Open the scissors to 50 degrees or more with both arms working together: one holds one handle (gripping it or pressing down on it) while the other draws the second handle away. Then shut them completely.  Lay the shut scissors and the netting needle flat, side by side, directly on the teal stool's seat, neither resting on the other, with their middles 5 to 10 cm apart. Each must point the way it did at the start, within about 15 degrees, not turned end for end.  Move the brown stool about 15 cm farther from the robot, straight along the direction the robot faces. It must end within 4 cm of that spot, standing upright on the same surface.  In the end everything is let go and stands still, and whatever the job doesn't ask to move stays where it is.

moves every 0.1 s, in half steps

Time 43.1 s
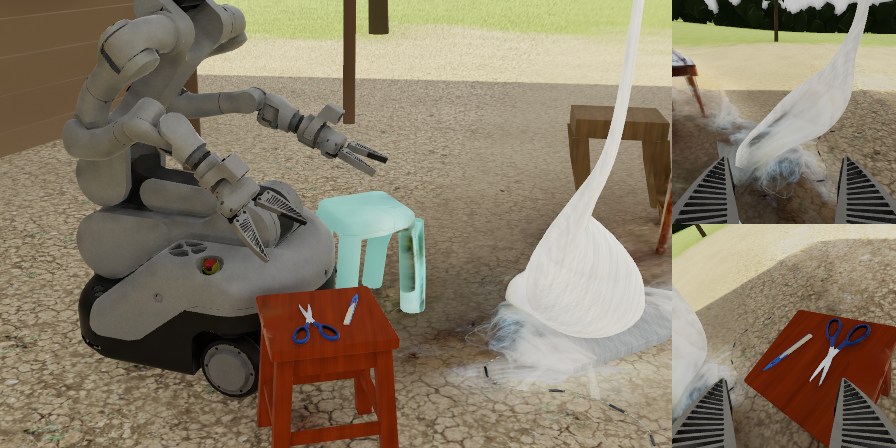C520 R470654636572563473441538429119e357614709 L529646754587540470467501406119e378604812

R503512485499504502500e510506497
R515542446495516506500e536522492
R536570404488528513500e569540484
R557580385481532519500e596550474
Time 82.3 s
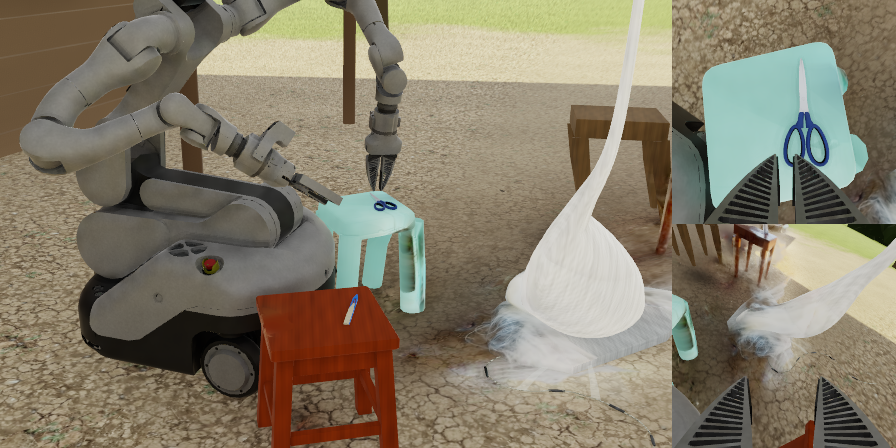C520 R494645668581556518538474411074e348607642 L529669783493598519597502522015e503520801

R490566466530500510500e478500526
R479570447534504508500e469494532
R463568433537506507500e465490534
R446562415535506503500e464488536
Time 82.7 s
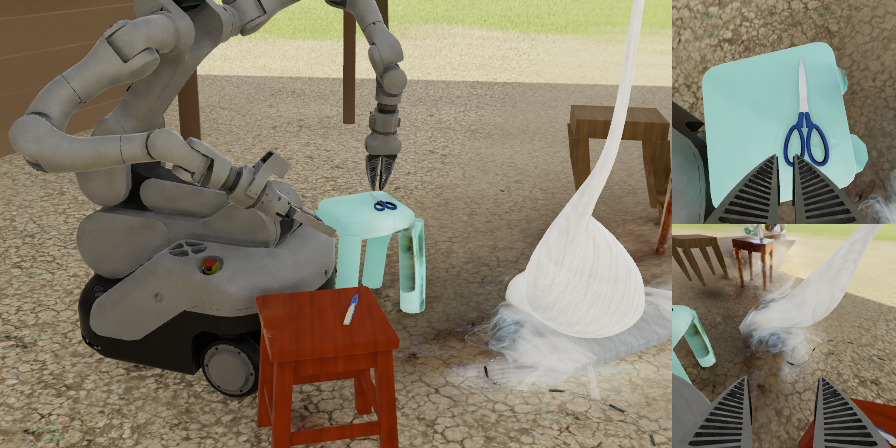C520 R489658657578554530537498407074e342606647 L529669783493598519597502522015e503520801

R425554400530508500500e463486537
R403546392527510497500e462482539
R388536393522510497500e464482536
R377528400515510496500e468480533
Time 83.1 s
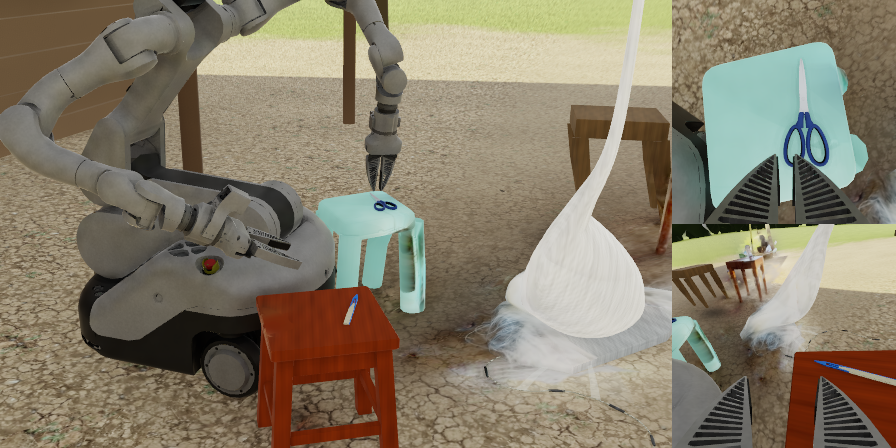C520 R469665635582546535532513406074e335603654 L529669783493598519597502522015e503520801

R375520413509510494500e469480532
R385514430505508496500e475482527
R408510450503506500500e481486519
R443506473e489492512
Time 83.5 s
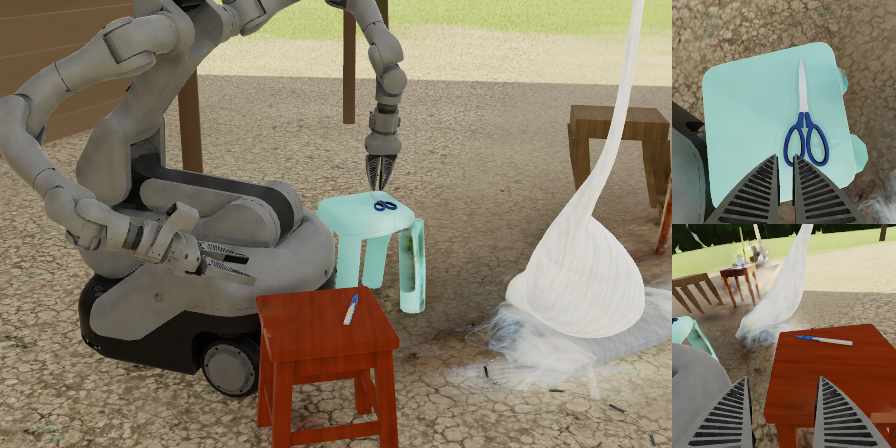C520 R449668622584544532528516405074e331600658 L529669783493598519597502522015e503520801

R476504492e495496506
R496500499
hold
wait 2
R500508497498500499500e503506502
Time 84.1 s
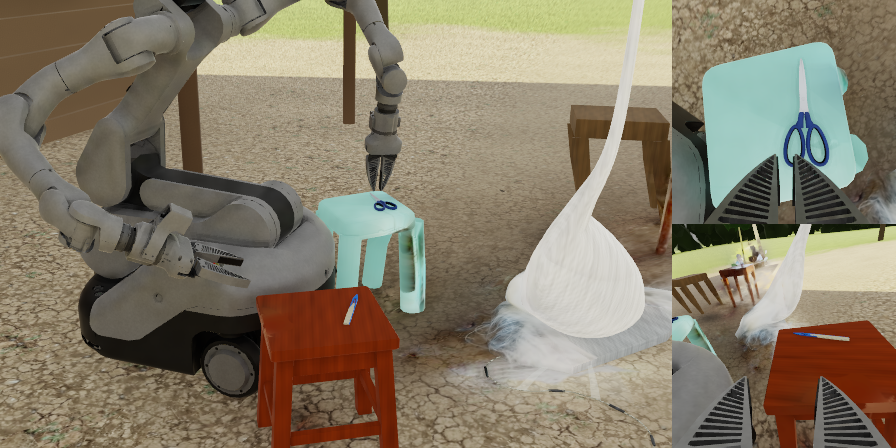C520 R447668621584544532528516405074e331600659 L529669783493598519597502522015e503520801

R496534485494502501500e513518502
R495568474489502502500e528532503
R494596468485500504500e540546500
R494616471484498505500e552552496
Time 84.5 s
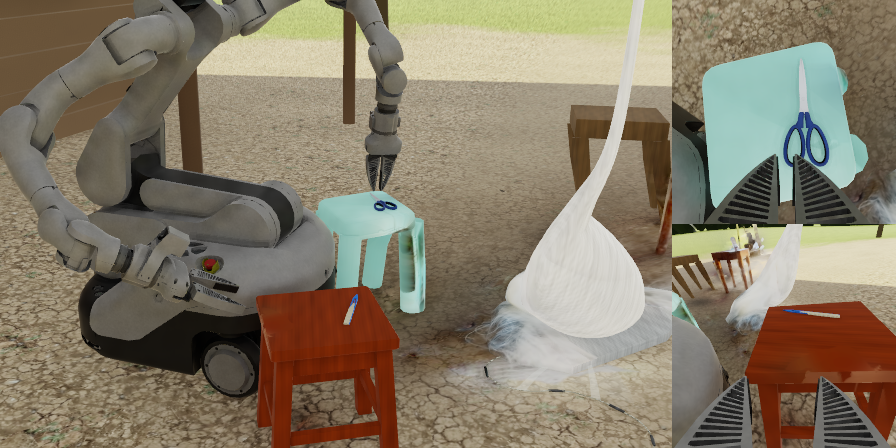C520 R444681617583548528527509404074e335605659 L529669783493598519597502522015e503520801

R498628486485494507500e562556496
R500630503485490507500e568556495
R502622521487488508500e568550495
R505610534490484507500e566542494
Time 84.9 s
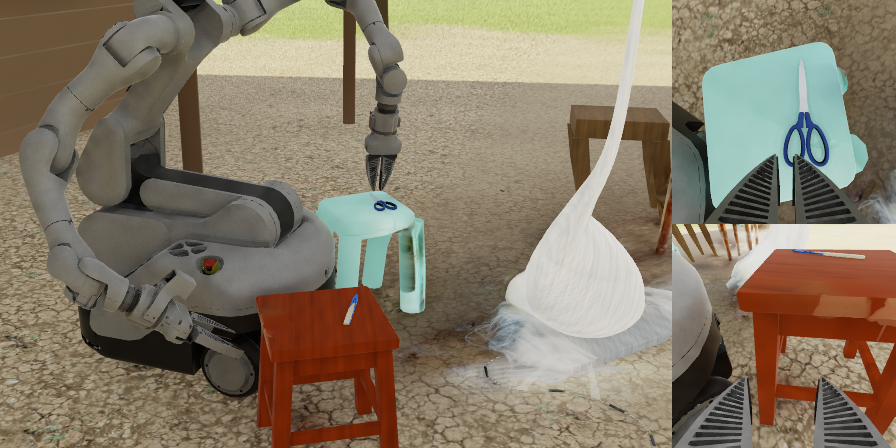C520 R441711618577558529535501406074e348616658 L529669783493598519597502522015e503520801

R506592539494484505500e560536492
R508566533495486504500e549526494
R508538523496492502500e530516497
R510512510e513506499
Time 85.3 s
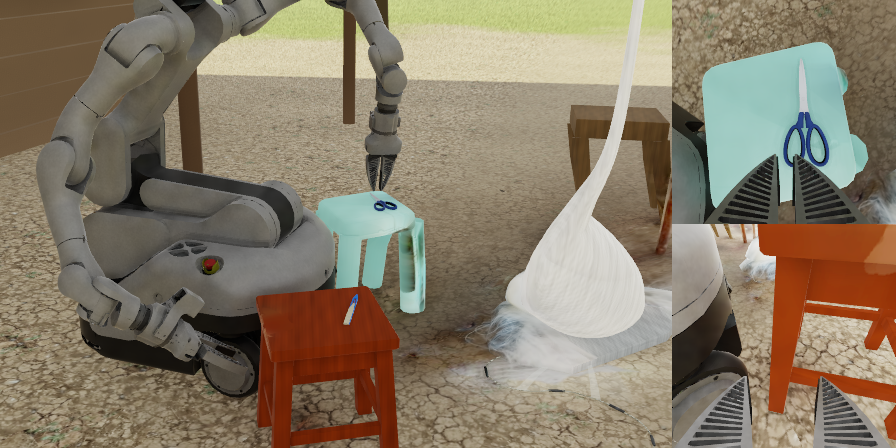C520 R441723623572561533542499409074e357621657 L529669783493598519597502522015e503520801

R505502506
R502502504
R502502504
R502502504
R502502504
R503502502
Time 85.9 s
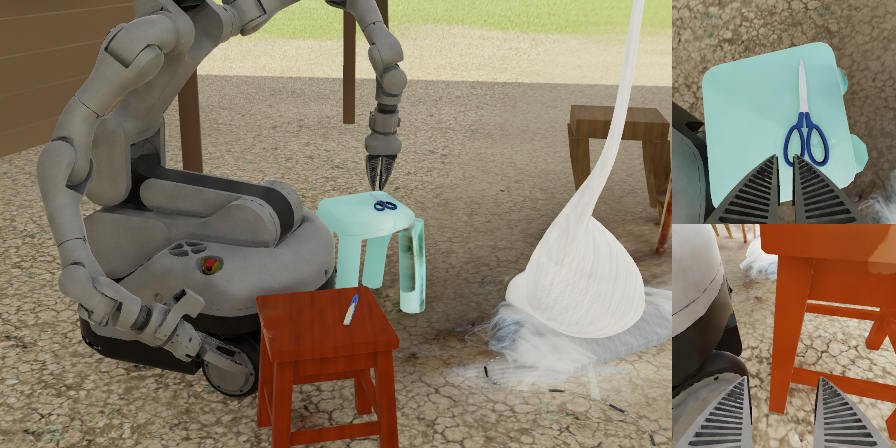C520 R442723624572561533542499409074e357621658 L529669783493598519597502522015e503520801

hold
hold
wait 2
L498500493e501500496
L496504472496498499500e504500491
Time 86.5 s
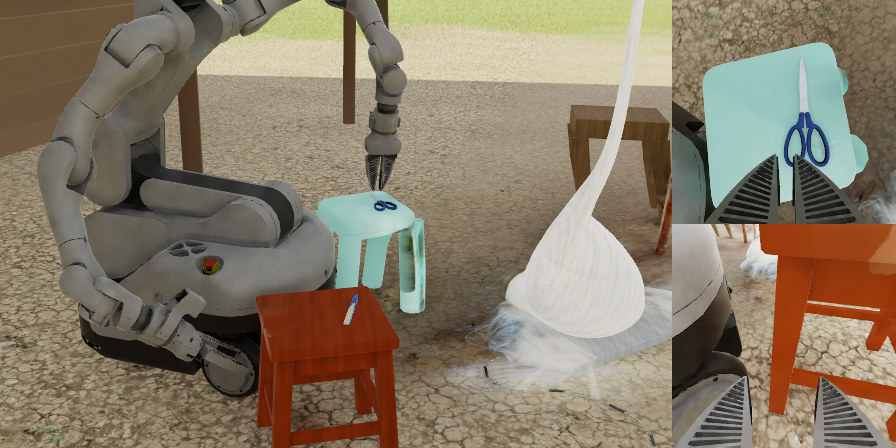C520 R442723624572561533542499409074e357621658 L529669782493598519597502523015e503520800

L491510441489496502500e506500485
L489514410482496501500e508502479
L490514386477494501500e509502472
L488512365476490499500e510504466
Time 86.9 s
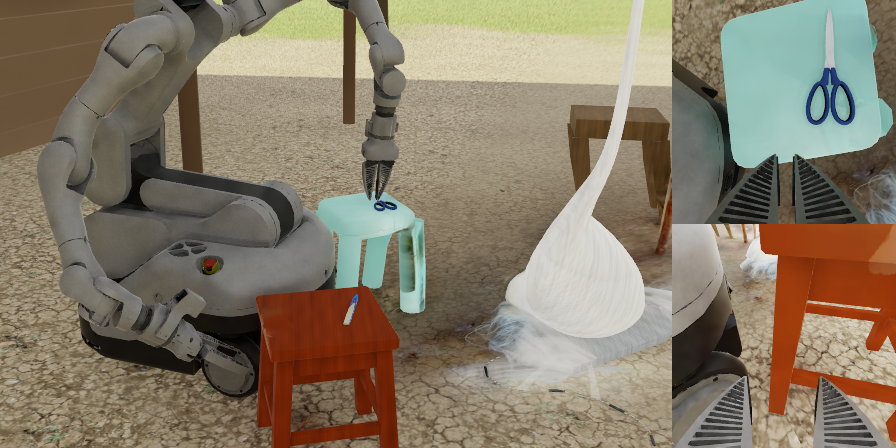C520 R442723624572561533542499409074e357621658 L525671763491599506596507527015e504520796

L490508348473486500500e512506459
L489506340473484500500e512506457
L492500332471480499500e512508454
L493496334473476500500e510508453
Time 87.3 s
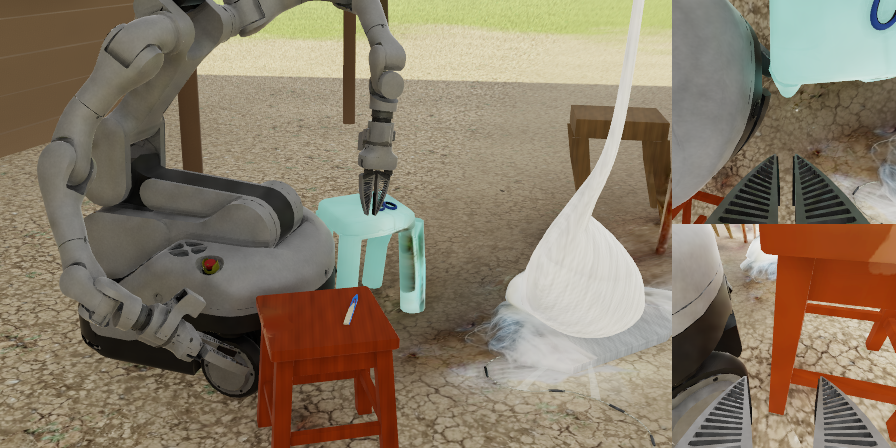C520 R442723624572561533542499409074e357621658 L523671734491599487592513536015e506521788

L498490337474472501500e508510452
L501488347477470501500e507512453
L505488362480470500500e505512456
L506488378483470503500e505512459
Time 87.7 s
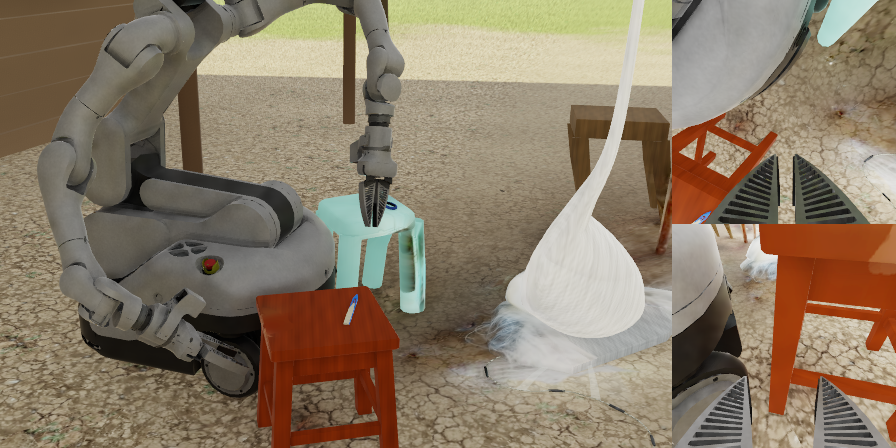C520 R442723624572561533542499409074e357621658 L522668700495595468581523554015e507523778

L507490396488470503500e503512462
L507492416490474503500e502512467
L506496435493478502500e500510473
L504496454496482502500e501508478
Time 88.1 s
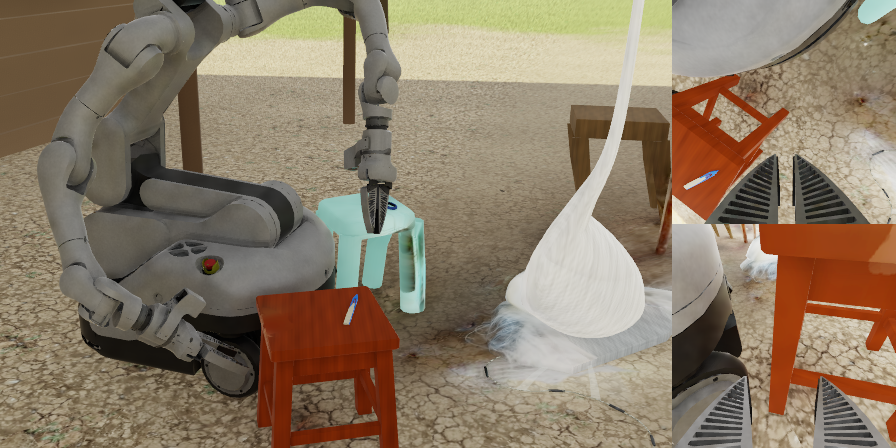C520 R442723624572561533542499409074e357621658 L523666685499592462569529566015e508524772

L503498472497490500500e499504487
L505500486e501504496
L505500494
L504500495
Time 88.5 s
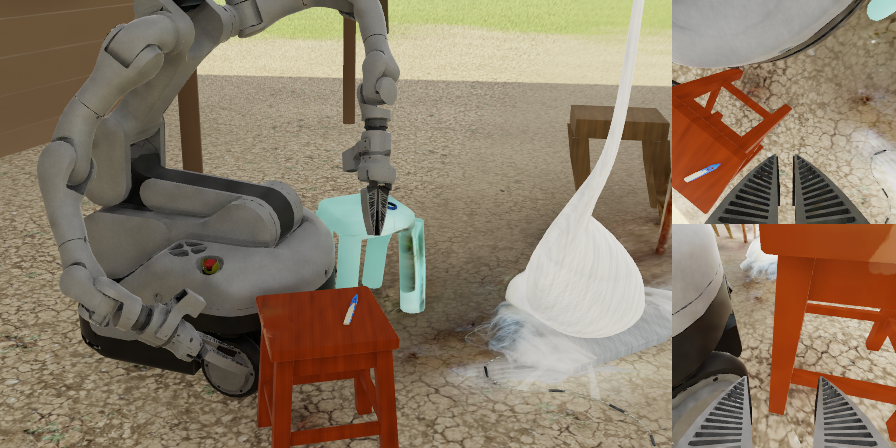C520 R442723624572561533542499409074e357621658 L523666682500592461567529568015e508525771

L504500498
L504498498
L504498498
L502500497
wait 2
L500498493499498502500e500500497
L495494476496494505500e501504496
L486488452490488510500e504512495
L481486431485482514500e505518494
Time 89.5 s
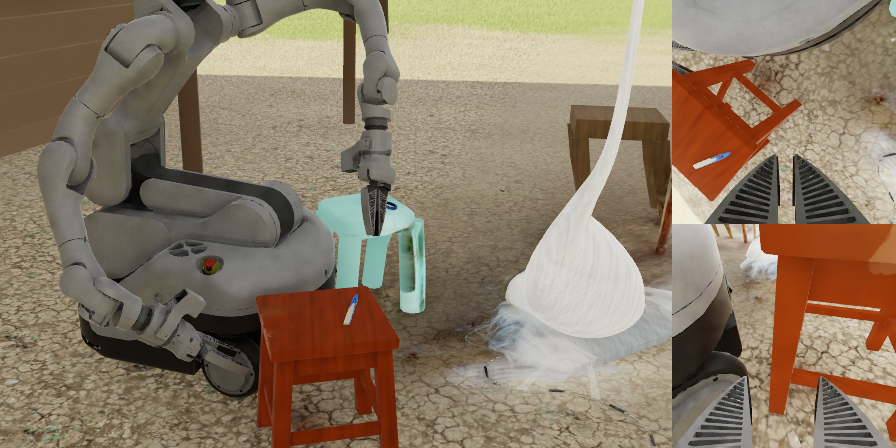C520 R442723624572561533542499409074e357621658 L522664677498590457563534570015e508526771

L480480416481476519500e506524489
L480474403479470522500e507530488
L484470394478464526500e507534488
L490470396477460531500e506540485
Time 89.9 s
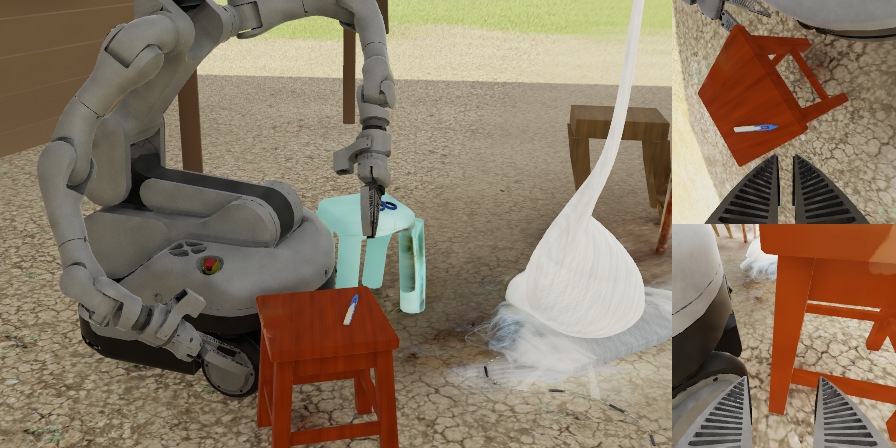C520 R442723624572561533542499409074e357621658 L519657657495582443539554575015e509531769

L497472399478456533500e506544485
L505472402480452537500e505548486
L512478412482450541500e505550486
L517492430487448545500e502552487
